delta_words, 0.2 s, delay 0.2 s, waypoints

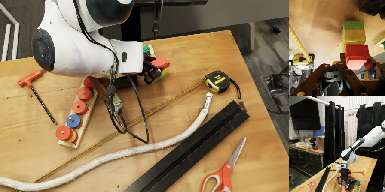R 33 540 375, 59 70 39, -55 0 84, 32. Camera 601, 0 89 46, 100 0 0

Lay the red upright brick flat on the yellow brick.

R down 2 near 7 tipnear 1 close 32
